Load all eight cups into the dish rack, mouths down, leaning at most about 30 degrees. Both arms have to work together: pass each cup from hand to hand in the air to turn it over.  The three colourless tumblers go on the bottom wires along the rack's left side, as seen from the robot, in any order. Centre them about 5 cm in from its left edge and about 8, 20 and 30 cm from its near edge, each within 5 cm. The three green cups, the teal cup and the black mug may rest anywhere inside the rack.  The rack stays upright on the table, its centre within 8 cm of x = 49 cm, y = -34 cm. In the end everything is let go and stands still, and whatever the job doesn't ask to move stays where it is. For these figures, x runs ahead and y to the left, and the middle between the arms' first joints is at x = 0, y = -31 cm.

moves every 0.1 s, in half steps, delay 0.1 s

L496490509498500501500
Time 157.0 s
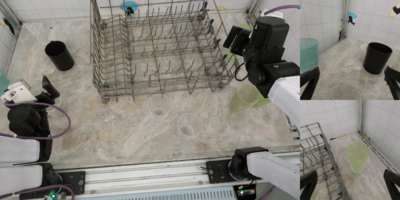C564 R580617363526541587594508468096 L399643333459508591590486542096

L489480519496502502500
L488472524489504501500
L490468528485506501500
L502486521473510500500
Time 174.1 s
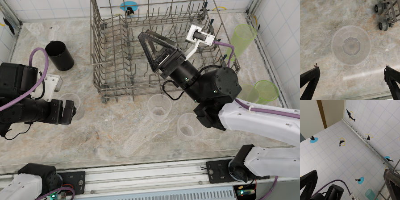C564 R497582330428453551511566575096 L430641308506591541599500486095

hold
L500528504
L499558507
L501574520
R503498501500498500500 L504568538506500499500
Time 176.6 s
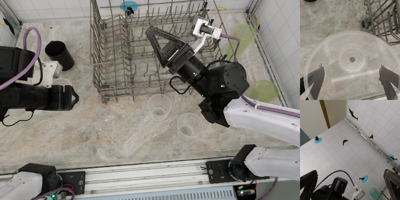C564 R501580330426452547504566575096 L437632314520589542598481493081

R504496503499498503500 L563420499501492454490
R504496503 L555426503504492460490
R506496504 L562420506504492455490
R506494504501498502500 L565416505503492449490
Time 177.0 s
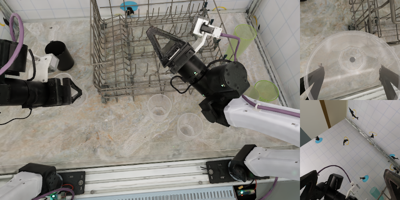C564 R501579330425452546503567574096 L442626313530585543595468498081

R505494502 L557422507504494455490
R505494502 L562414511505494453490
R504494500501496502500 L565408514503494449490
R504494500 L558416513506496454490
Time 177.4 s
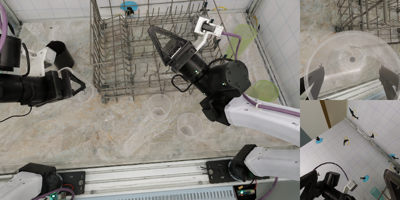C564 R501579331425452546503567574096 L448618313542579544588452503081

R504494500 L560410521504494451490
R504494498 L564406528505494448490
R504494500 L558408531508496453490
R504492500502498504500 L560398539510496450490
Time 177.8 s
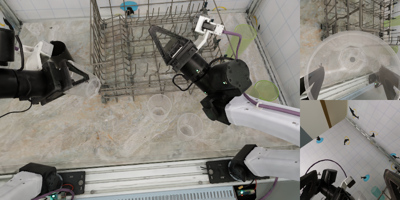C564 R502579331424452545502567574096 L455609314555571545575435510081

R504492500 L560392543510496445490
R504492500 L554402540512498453490
R504492500 L554394544513498451490
R504490500502498504500 L556384548513498446490
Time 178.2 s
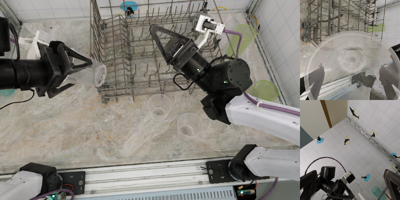C564 R502579331424452544501567574096 L460601317564561547562423516081

R503490501 L549394542514500452490
R502492499 L551388546515502450490
R500492500502496504500 L551380546513502446490
L545392540516504456490
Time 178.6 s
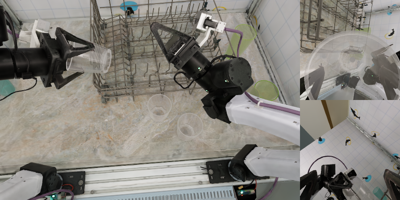C564 R502577331424451543499567574096 L464593323572549549545413520081

R497496504 L545384540515504454490
R496498505 L545378540515504450490
R494502505 L538390534517504458490
R490504507500498500500 L537392533517504458490
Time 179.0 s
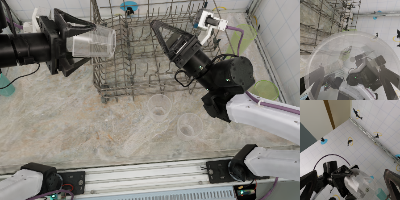C564 R503575331425449542497566575096 L468585328577537551529407524081

R488506508 L536394531516506460490
R488506508 L535398529517508462490
R487508509 L533402526517508467490
R484510508 L532406519518508468490
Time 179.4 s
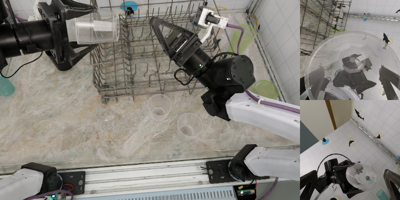C564 R502574331425448541496565576096 L470580332580529552517405526081

R480510510496498497500 L531408516519508472490
R481514512495498496500 L527412513520508474490
R483518511494498496500 L522422509520508478490
R480518510494498496500 L524426508519508481490
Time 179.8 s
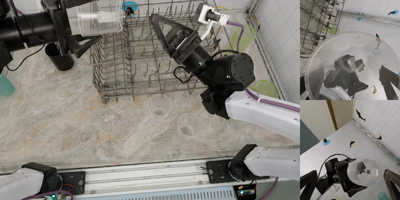C564 R502572331425447540495564577096 L473576335582522552508404527081

R477518512494498496500 L528430506520508483490
R472514512495496496500 L531434509520508483490
R471514508495496496500 L530434510520508483490
R474516507495496496500 L521436510520506485490
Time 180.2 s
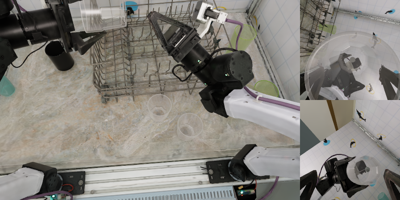C564 R501571332425446539495564577096 L475574336584518551504404528081

R478520505493498495500 L515442508520504487490
R479524506493498495500 L512444505520504490490
R481524507493498495500 L511442503521504489490
R481524507493498495500 L511446503520504490490
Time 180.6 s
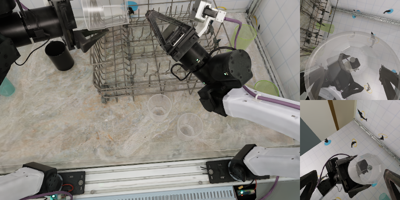C564 R500570331425446538494563577096 L476573336584517551502404528081

R481524507493498495500 L511446503520504492490
R484522508493498495500 L510450502519504493490
R490516507495500496500 L507458501517504494490
R494510505 L504470498513504495490
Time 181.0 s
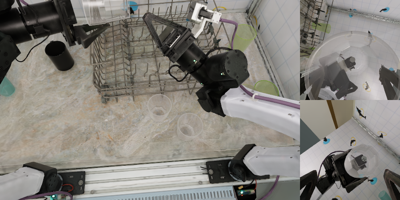C564 R498572332424448539494565576096 L477570337585513551500403524081

R497506504 L504482498508502498490
R499504503 L502492499
hold
hold
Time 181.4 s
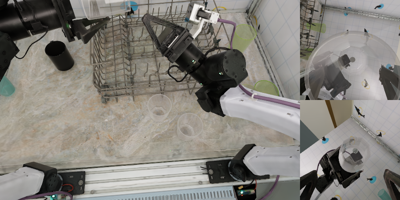C564 R498573332423449539494566575096 L478566337586508551498402519081

L500504500
L500504500
L500504500
L500504500
L500504500
L500504500
L500504500
L498504501
L498504501
L498504501
L498504501
L498504501
L498504501
R476488515501496502500
R454476528499492503500
R444470536499490503500
R442466527499488503500
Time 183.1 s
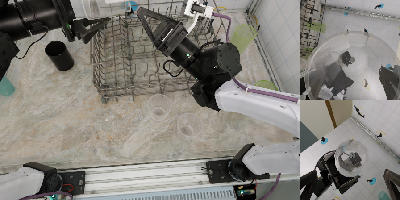C564 R493570337424448538494565576096 L478566337586509551499402519081

R440468519498488501500
R446474512496490500500
R454486508495490498500
R469496505495494498500
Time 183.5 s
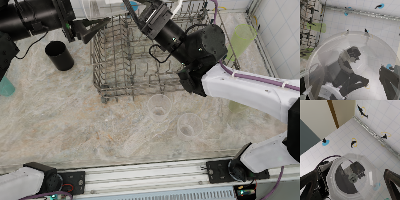C564 R486565340424446536491564576096 L478567337586509551499402519081

R476498506495494498500
R481502503495496498460
R487502500495496498460
R489504497496496500471
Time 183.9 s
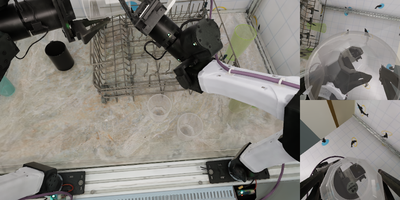C564 R484564342423447536490565576069 L478567337586509550499402519081

R488504495496496500479
R489502497496496500479
R489504497496496500479
R489504497 L500502500500500500516
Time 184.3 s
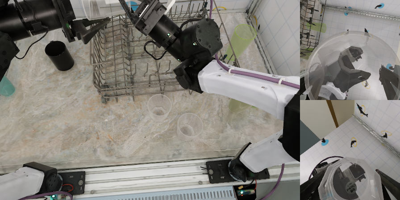C564 R484564342423447536490565576069 L478567337586509550499402519081

R489502497 L500500500500500500516
R491502496 L500500500500500500513
R504492500
R509490500
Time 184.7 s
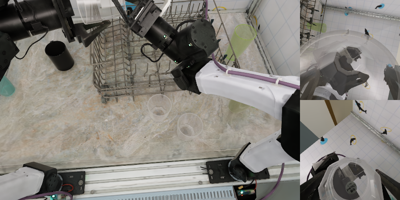C564 R481566341421449535490567573069 L478567337586509551499402520095

R509490500
R518494500 L487498493
R524496499 L472498485
R538496499 L452496468
R552498500 L432494452
R554504499508498494490 L428508447500500504500
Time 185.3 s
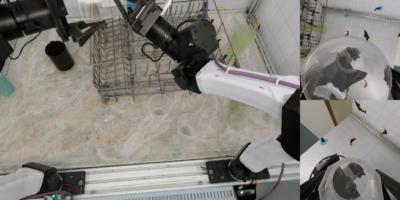C564 R483566343422449536489568572069 L471566336584509553498402519095

R546508497512496485490 L434522451498500510500
R528510493519492475490 L443552464491498518500
R514512488522488468490 L446584478483494524500
R510506484520490474490 L466580486481498519500
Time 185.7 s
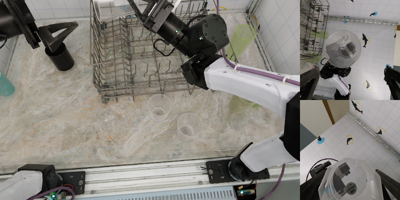C564 R487569346418454535494568573069 L460565332581510558502401514095

R505502484524490472490 L466582486481496519500
R500496487529488469490 L462586488482494523500
R503492487529490474490 L462580488483494520500
R501500493528490472490 L457586491481490525500
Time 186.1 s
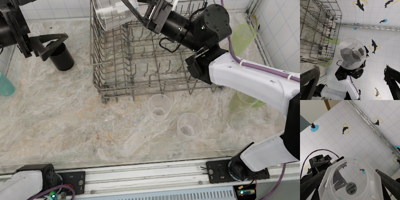C564 R487572347411465528499564577069 L453574332575521562512403519095

R494518496526490468490 L452592493481488528500
R493522499524490468490 L451590496481486528500
R490530507526490467490 L445596499479486529500
R489544513524488463490 L440602502475486531500
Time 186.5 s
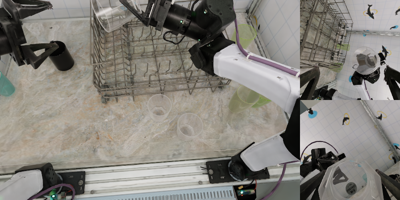C564 R486573347405475520503555583069 L446582333568532566524405522095

R488550515522488464490 L439602504475486531500
R488556515520488465490 L437604503474486532500
R489558513523486466490 L436602499474488532500
R490556512522486468490 L436600497474488532500
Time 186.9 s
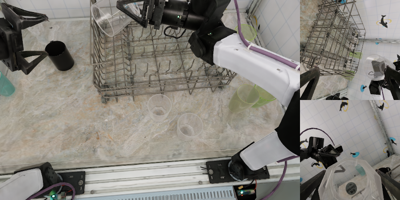C564 R483579350401490512507546589069 L435593335554547570538412530095

R493558513524484468490 L432602494473488530500
R494560510524484468490 L429600494471490531500
R496560509524482468490 L428598492471490531500
R496564505523480470490 L427594490471490531500
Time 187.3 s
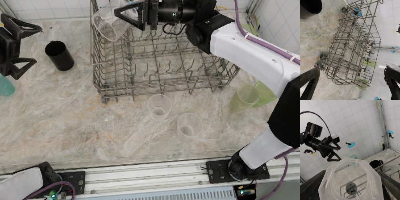C564 R481585353400504507508535593069 L423603337540560569549422539095

R497570504523480470490 L427592488473490530500
R498572501521478471490 L427590486473490530500
R499572498519476472490 L425592485471492531500
R502570495520476474490 L424588483471492531500
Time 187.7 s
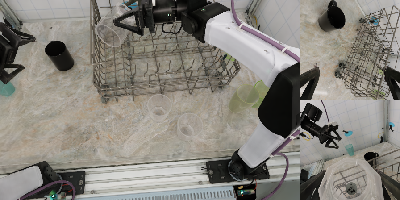C564 R478594355402519501505525597069 L412612338525570567559434547095

R503568492519474477490 L424586483470492529500
R503568485519472477490 L423584481470492529500
R502568483519470477490 L421582482471492531500
R502566479516472478490 L421576482473492530500
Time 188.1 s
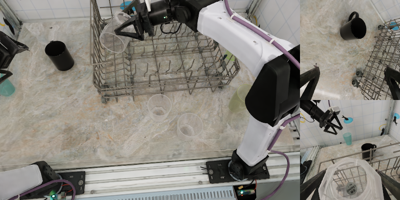C564 R478602356405532495499514599069 L399621337511579560566449555095

R502566477516470478490 L420572485474492532500
R501568475515470477490 L416570485474490533500
R498562474513472477490 L423566486477492530500
R494566467513470477490 L420564485475492531500
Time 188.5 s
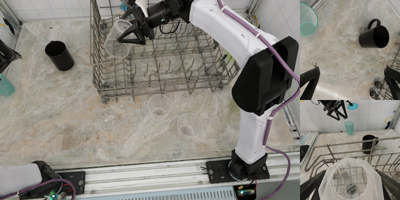C564 R477610357410543489490505599069 L388628337496585553571465561095

R494564462511470478490 L420560485476492532500
R495556464508472480490 L431556484478492527500
R496550466504474482490 L439552482479492524500
R497542468503478485490 L446546483480492522500
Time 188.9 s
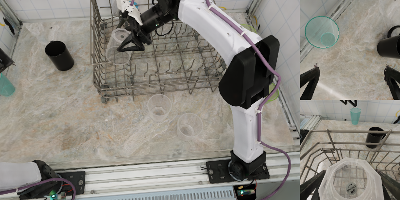C564 R475617355416552483480499598069 L378633337483586547573479565095

R497536468501480488490 L453544484481492519500
R499532467499482489490 L460542483482492514500
R499526471496484493490 L470538482485494510500
R497524472496486493490 L475536481486494507500
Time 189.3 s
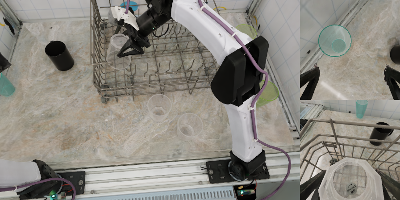C564 R474620353421558480473496596069 L372635337473586543573489567095

R495522473495486494490 L479536481486494507500
R492520471495486494490 L479538481485494506500
R492520471494486496490 L479538481485494506500
R492522468493488495490 L479538481485494506500
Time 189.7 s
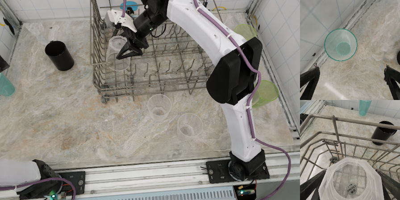C564 R473622351424561479468494595069 L369636337468586541573495568095

R497518472491490496490 L484536481486494503500
R497516477492492497490 L488534481487494500500
R499512480491492500490 L493532481488494499500
R502512481491494500490 L495530482490496498500
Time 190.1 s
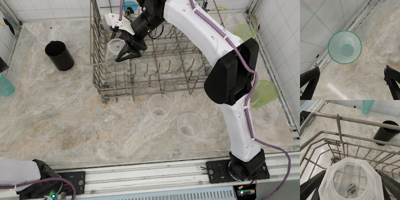C564 R472623350425563478467493594069 L367637336466585539573498568095

R502512481491494500490 L497530481490496498500
R502512481490494498490 L499530480489496497500
R502512481488494499490 L501526484491496496500
R501510484489494501490 L501516488494496496500
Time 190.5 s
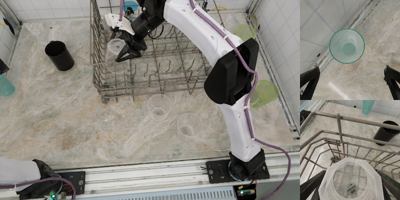C564 R472624350426563477466494594069 L366639335465586537572499569095

R498504487492496502490 L503510492
R497498490495498503490 L504506494
R497494495 L504506494
R498496496 L504504494
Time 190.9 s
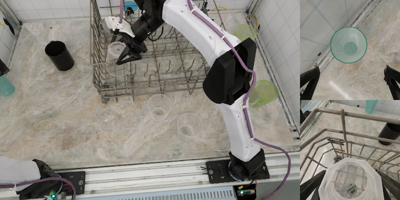C564 R472625348426562474464497593069 L366640335465587536572500569095

L504504495
L503504496
hold
hold
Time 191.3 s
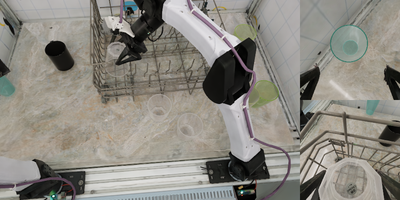C564 R472624348426562473464497593069 L366641334466587535572500569095

hold
hold
hold
R474504493503502505490 L491524505
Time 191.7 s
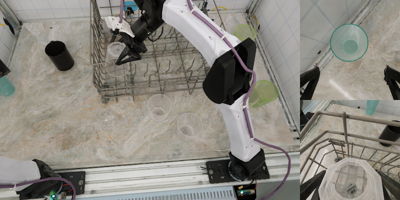C564 R472624348426562473464497593069 L366641334466587535572500570095

R445510485505504511490 L482552509
R439524486508502512490 L473570518
R445508497514502515490 L467566533506504504500
R463494515521504514490 L459542551511504508500
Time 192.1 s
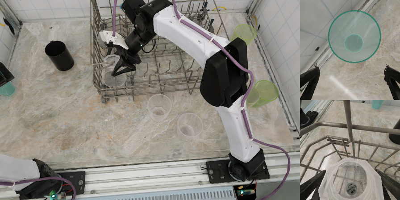C564 R465636342428562468463505593069 L365653332469591529570502572095

R476500524521506510490 L455524561514506509500
R479506524523504506490 L458510562514508509500
R482512523524502503490 L457496560514508509500
R486510521523500502490 L460484559516508510500
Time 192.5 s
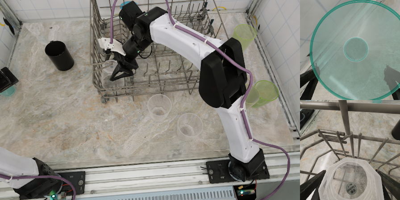C564 R465642344429564470465504594069 L360661336469591527569502572095

R492510520521500501490 L467484553516508510500
R494506519519500502517 L477484543514510509460
R494506519519500502517 L483480538514510509460
R494506519519502502514 L486476534514510509477
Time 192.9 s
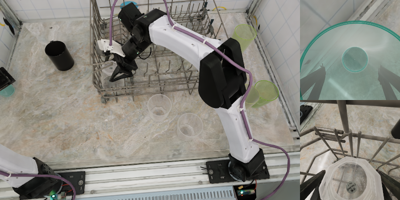C564 R464642344429564471465503593077 L358663338468590528569502573074

R498502517516502501500 L486474534513508507484
R499500516515502499500 L487476531513508507484
R499494516513502500500 L489476531513508507484
R509478513511502499500 L494452523511508508490
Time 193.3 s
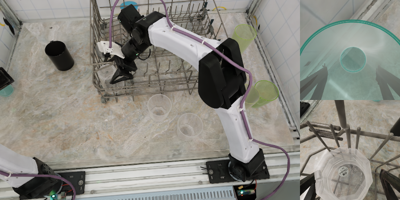C564 R464644344429565473464500593084 L357662339467590530569502572071

R519464511506502499500 L502432513509506504490
R531440513 L506410504506504504490
R543414514 L516396492
R552400514500504504512 L535388484504502495490
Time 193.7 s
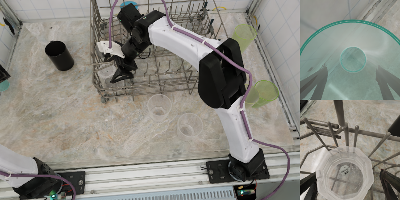C564 R465641346429566475464496593084 L356654342465587534571501571071

R561402509496506505512 L553390480504502487490
R561412500489508505506 L573404476506500477490
R551416494487510509500 L586418476507500470490
R538428487486508512500 L585440477505500470490
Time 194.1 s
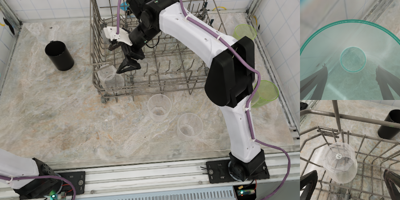C564 R471633350428566479467494594095 L359641342468587537571496570071

R534432483484508513500 L590442478505500466490
R533440481480510513500 L595440480508498462490
R530448484478512514500 L595438483509498464490
R529448487479514515500 L601434482510498463490
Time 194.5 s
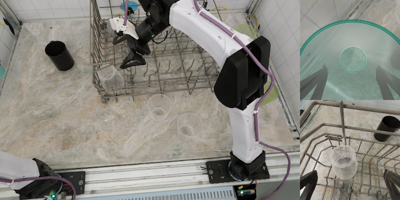C564 R475625349424562480471495596095 L368634341480590540570485569071

R526442489481514519500 L605432482509498461490
R520438492483514520500 L605434482509498460490
R518436491484514522500 L609434480509498457490
R516438492484514522500 L612436476508498455490
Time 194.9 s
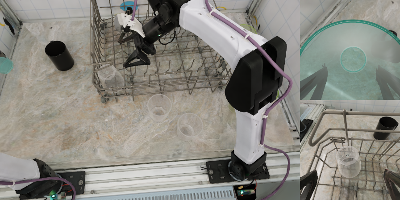C564 R479620348420557482479501598095 L381625341495589545567469568071

R518440491484514522500 L613436475508498455490
R516440492485514523500 L616434476508498455490
R516440492483516524500 L616432476508498453490
R515440490483514524500 L615432475508500453490
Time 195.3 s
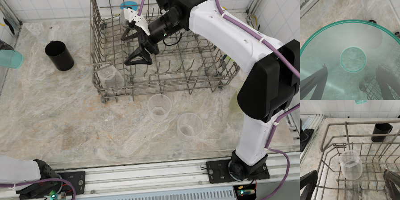C564 R481616346415551486486505599095 L394618341511586549560455566071

R513440491486514525500 L615432475505500453490
R513440491486514525500 L616434472505500453490
R515442490486514525500 L614434473503502453490
R515440490486514525500 L613434471502502452490
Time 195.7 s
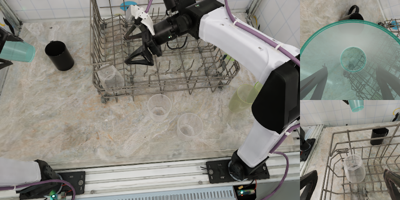C564 R483613344411544489493509599095 L405611341525582552552444564071

R516438492486514525500 L613432471501504450490
R514440493488512524500 L609436471502504452490
R516442492488512524500 L610436468499506451490
R517444489488512524500 L611436467499506449490
